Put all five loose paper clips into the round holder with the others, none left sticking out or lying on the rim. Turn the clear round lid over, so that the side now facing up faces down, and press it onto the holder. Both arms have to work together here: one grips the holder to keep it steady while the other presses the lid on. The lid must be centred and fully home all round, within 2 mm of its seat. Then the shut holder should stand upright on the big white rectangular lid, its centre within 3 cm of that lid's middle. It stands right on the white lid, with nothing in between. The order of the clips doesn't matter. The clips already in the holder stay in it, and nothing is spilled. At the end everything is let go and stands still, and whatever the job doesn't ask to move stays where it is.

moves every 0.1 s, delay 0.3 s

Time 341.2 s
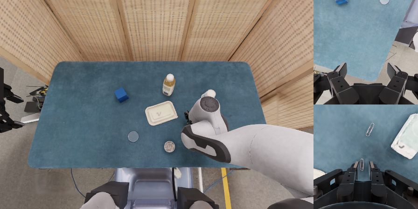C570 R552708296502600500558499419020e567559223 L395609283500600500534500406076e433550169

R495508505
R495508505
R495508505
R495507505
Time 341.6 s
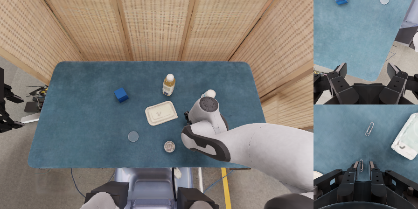C570 R552710296502600499558498419020e567560224 L395609283500600500534500406076e433550169

R495507505
R495507505
R496506504
R497504502
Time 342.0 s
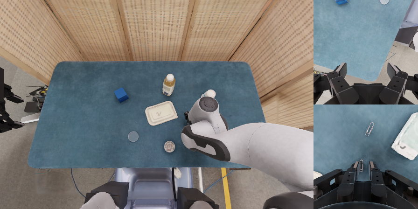C570 R552710296502600499558498419020e567560225 L395609283500600500534500406076e433550169

R499502501
hold
hold
hold
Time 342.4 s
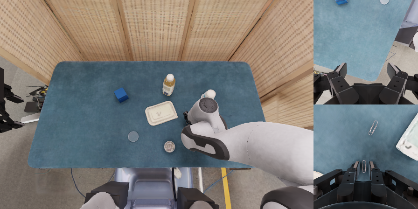C570 R551712297500600501558500419020e567561226 L395609283500600500534500406076e433550169

R500499501500500500480
R500501500500500500480
R500502499500500500483
R500502499500500500492
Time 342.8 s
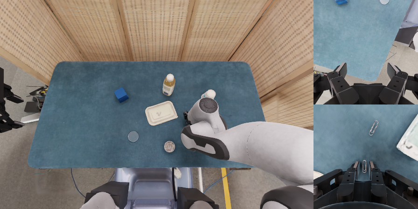C570 R551712297500600501558501418019e568561226 L395609283500600500534500406076e433550169

R500502499499500500493
R500502498499500500493
R500502498499500500493
R500502498
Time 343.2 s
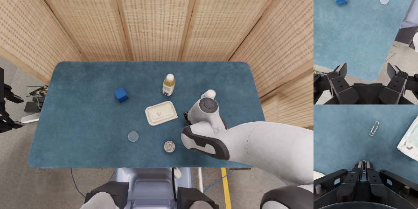C570 R551712298500600501558501419007e568561226 L395609283500600500534500406076e433550169

R500500500
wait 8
R500491499
R500482499
R496458495500508500493
R495435491501516500493
R481430472501523498493
R470435452501527497493
R460456434501529496493
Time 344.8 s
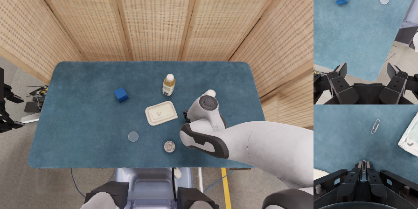C570 R549708298498600500553501415007e566560224 L395609283500600500534500406076e433550169

R457474426501529495493
R461488428501527495493
R467494435501526495493
R476501448502520496493
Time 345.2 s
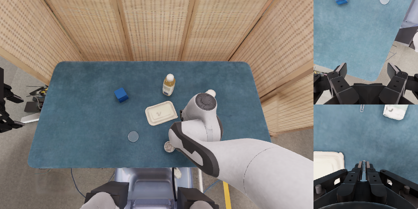C570 R536693290496600499529500404007e557552208 L395609283500600500534500406076e433550169

R483507459503515496493
R492514473504509497493
R498519484505506498493
R504517493504504499493
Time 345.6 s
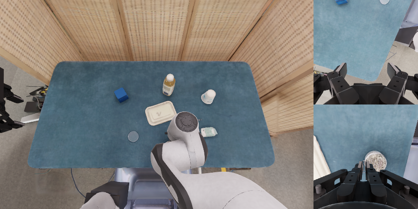C570 R522693271498600496507496400007e548549195 L395609283500600500534500406076e433550169

R505515497503502499493
R506510501503501500493
R506505502504501500493
R505502502504501500493
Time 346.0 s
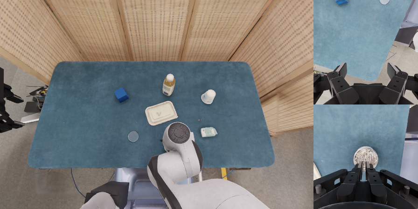C570 R519697265500600497501497400007e547549196 L395609283500600500534500406076e433550169

R506500502504501499493
R506500502504501499493
R506500502504500499493
R506500500503500499493
